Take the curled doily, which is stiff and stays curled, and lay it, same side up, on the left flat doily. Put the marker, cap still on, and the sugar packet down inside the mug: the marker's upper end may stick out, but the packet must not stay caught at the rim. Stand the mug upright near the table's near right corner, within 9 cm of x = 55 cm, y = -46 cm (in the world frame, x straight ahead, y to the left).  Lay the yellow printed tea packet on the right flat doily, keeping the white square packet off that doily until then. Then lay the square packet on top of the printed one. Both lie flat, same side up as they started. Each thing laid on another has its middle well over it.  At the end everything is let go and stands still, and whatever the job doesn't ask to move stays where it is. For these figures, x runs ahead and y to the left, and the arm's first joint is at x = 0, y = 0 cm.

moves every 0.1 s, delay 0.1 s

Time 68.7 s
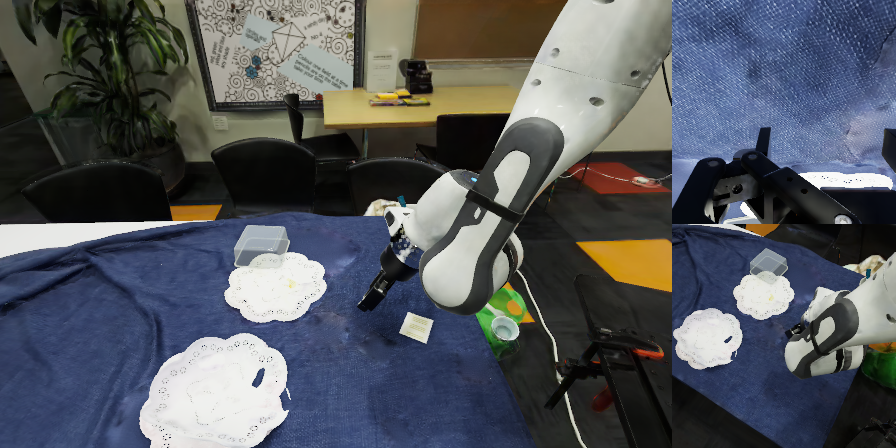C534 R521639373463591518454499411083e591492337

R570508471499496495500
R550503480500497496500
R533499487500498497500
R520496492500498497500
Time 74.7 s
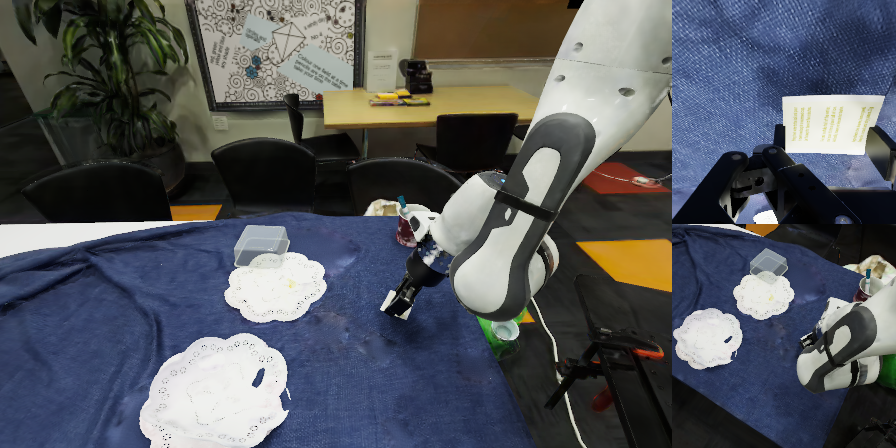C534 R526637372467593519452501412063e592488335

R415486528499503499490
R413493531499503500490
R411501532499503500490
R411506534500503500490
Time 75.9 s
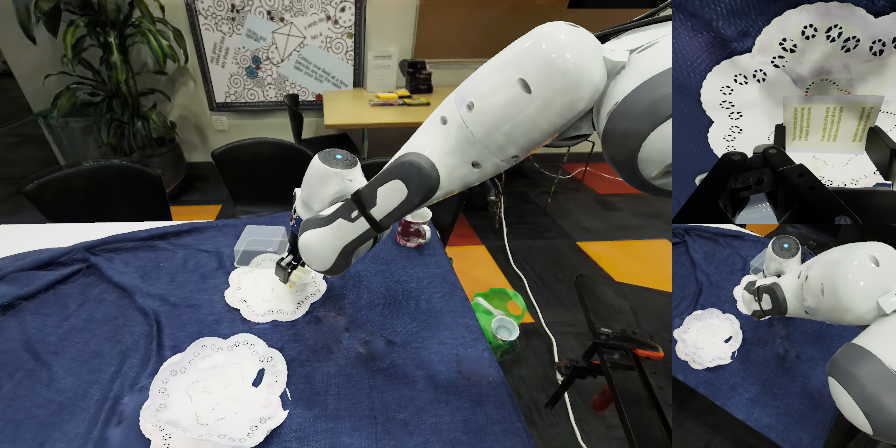C534 R471639395468593520445499417063e573521326

R489493501
R492492500
R494493500
R497497499
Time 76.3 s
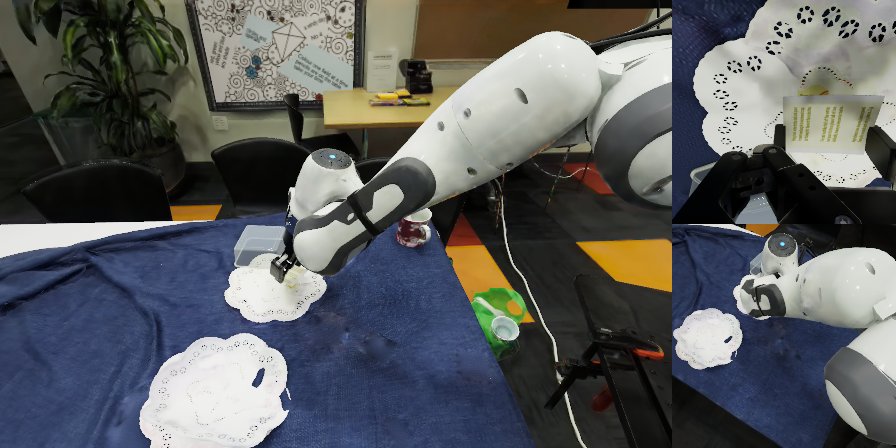C534 R468638396469593520445500416063e573523326

hold
R501502500
R502502500
hold
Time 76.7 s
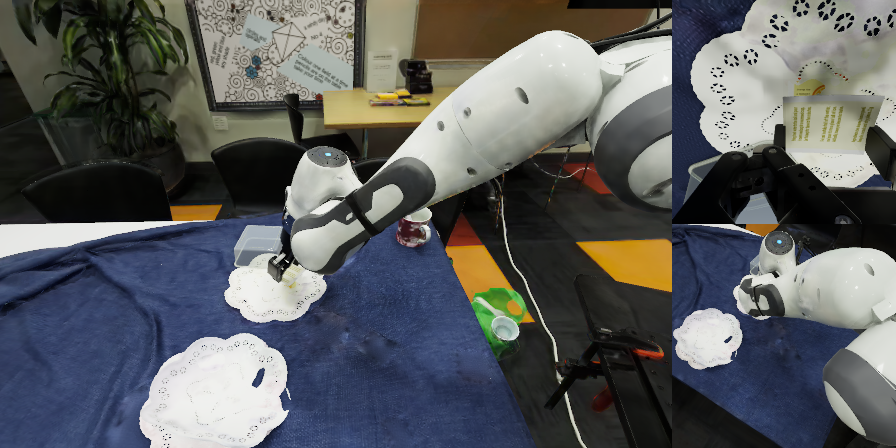C534 R467637396469593520445500416063e573524326

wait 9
R499512500
R499526500500500502490
R499532501
R497532501
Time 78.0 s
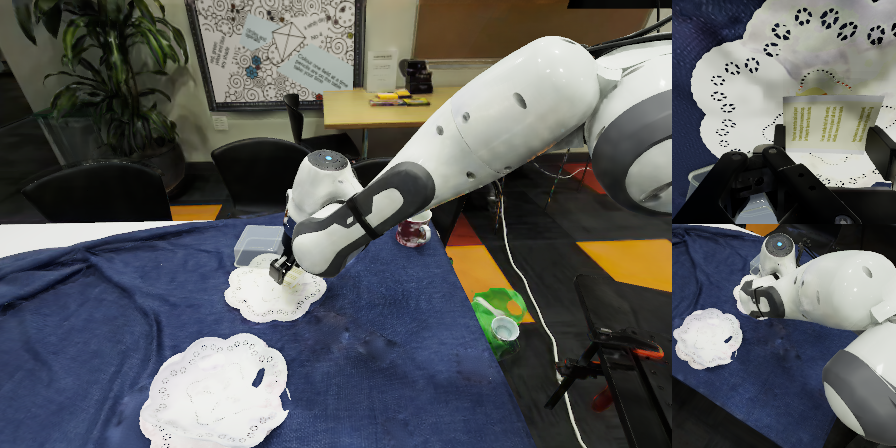C534 R468640395470593520445501416063e573525326

R495523503
R493512504
R493505504
R493501504
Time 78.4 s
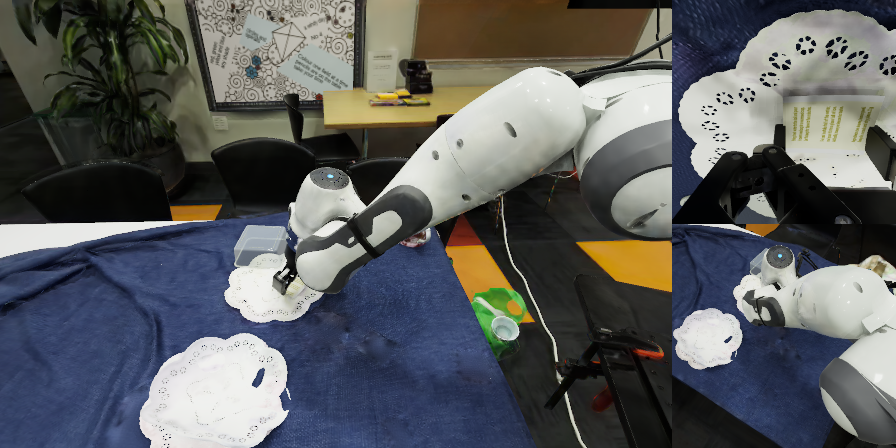C534 R469647395470593521445501416063e573530326

R495501503499500502517
R496502503499500502517
R497503502499500502517
R498503501499500501510
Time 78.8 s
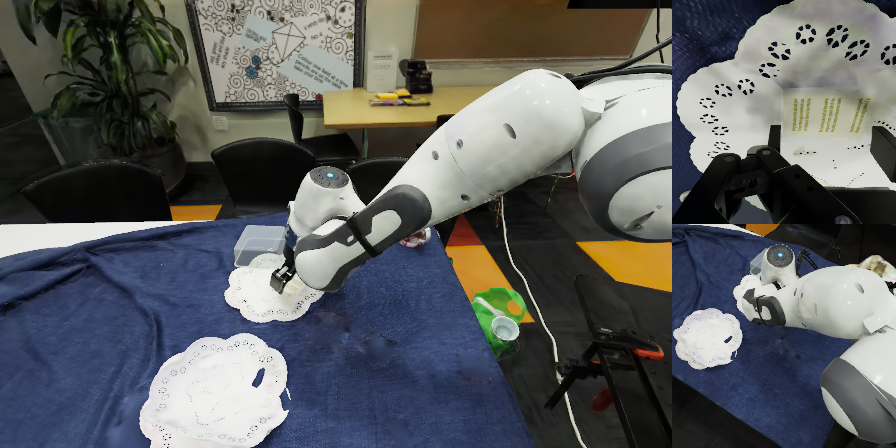C534 R468646396469593521445500416074e573531326

R499502500
hold
hold
hold
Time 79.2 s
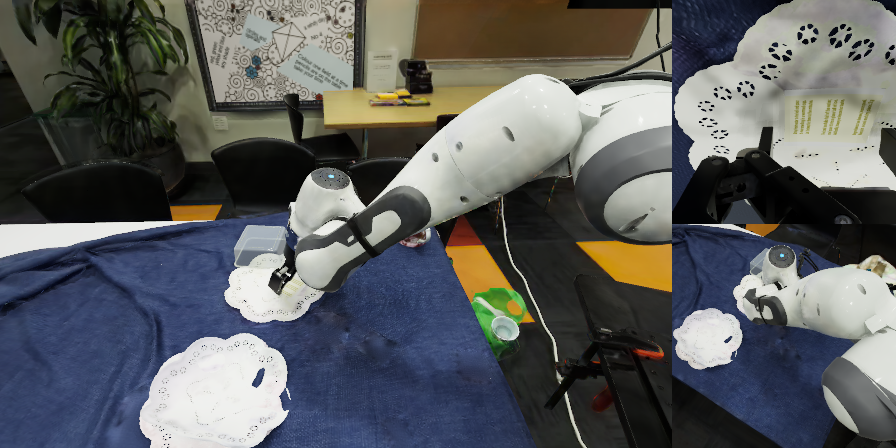C534 R468647396468593520445499417080e573533327

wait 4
R501487500
R501474500
R509456495500499500505
R519443490500499499505
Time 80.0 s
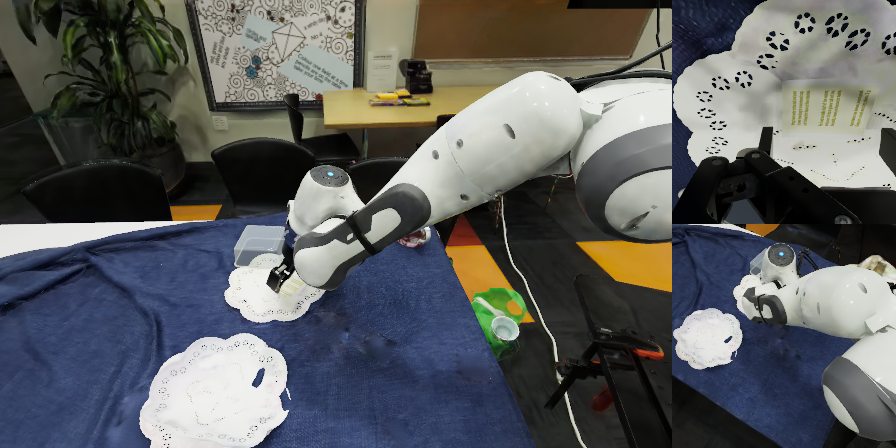C534 R466644396467592521445499417080e573530327

R534437481499500498507
R545436473499500497500
R550442469498500497500
R551450467498500496500
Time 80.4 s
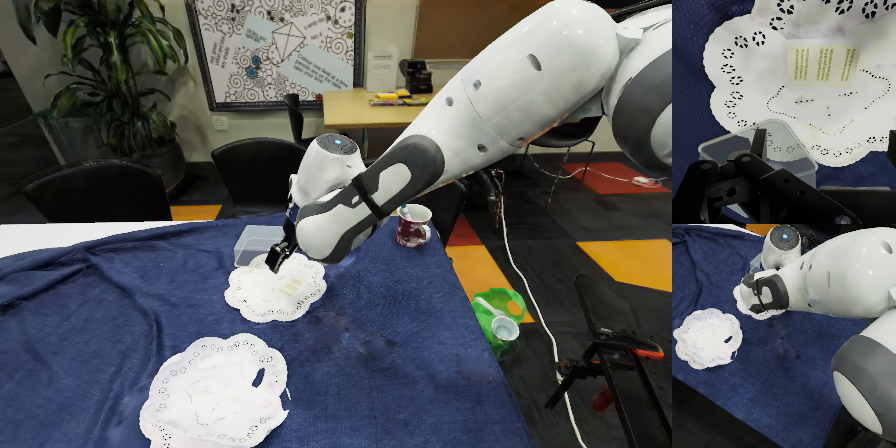C534 R469628396465591522445499416088e575514326

R543466472498500496500
R534480479499500497500
R525491485
R520497490
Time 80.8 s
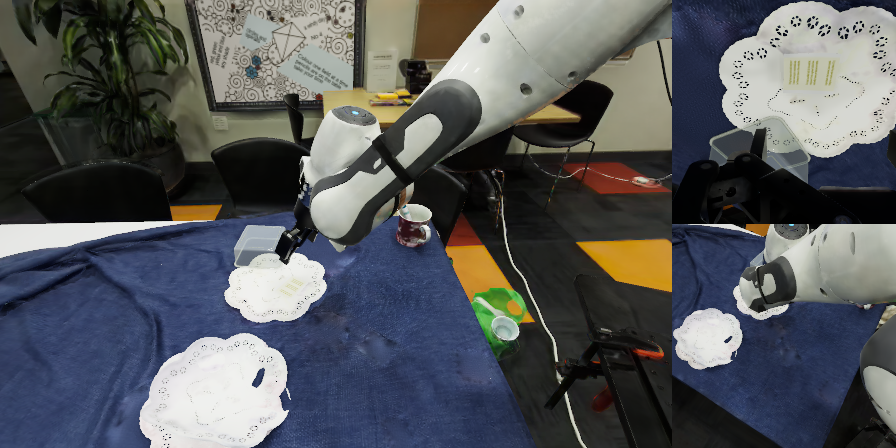C534 R476618390467592520445499416088e578499323

R516498493
R513497494
R511496495
R508497496
